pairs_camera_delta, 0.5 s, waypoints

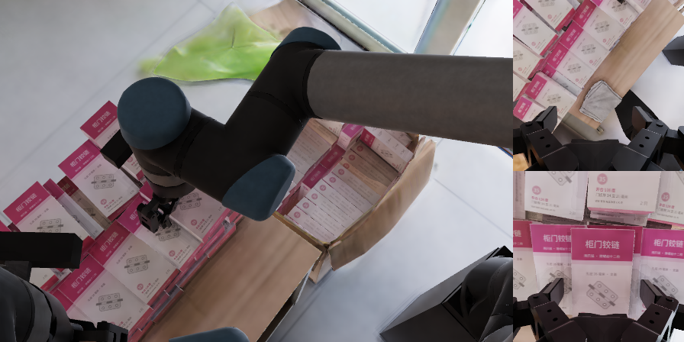R -107 40 886, 0 36 93, 60 -75 28, 85. L -199 182 619, 1 38 93, 100 2 -2, 85. Camera 1462, 0 -35 -94

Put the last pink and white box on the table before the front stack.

R: position x=+97 y=-117 z=-82 rotation rx=+2.2 ry=+3.9 rz=+6.4 grip=+1 | L: position x=+0 y=+0 z=+0
